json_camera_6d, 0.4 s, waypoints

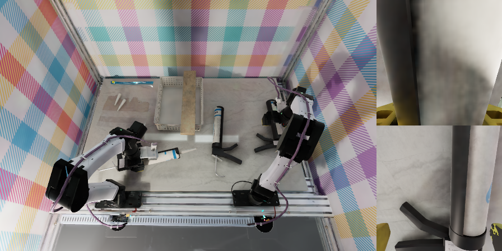R 432 -5 1031, -8 37 93, 100 7 6, 89. L -226 171 960, 7 54 84, 21 82 -54, 49. Camera 980, -1 -51 -86
{"right": {"position": [0.432, -0.005, 1.031], "rotation": [0.041, -0.927, 0.373, 0.996, 0.066, 0.055], "gripper": 0.089}, "left": {"position": [-0.226, 0.171, 0.960], "rotation": [0.976, -0.211, 0.057, 0.208, 0.816, -0.539], "gripper": 0.049}}

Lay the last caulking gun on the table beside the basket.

{"right": {"position": [0.356, -0.015, 1.005], "rotation": [0.109, -0.939, 0.326, 0.944, 0.200, 0.262], "gripper": 0.090}, "left": {"position": [-0.191, 0.123, 0.892], "rotation": [0.910, -0.408, -0.078, 0.266, 0.717, -0.644], "gripper": 0.005}}
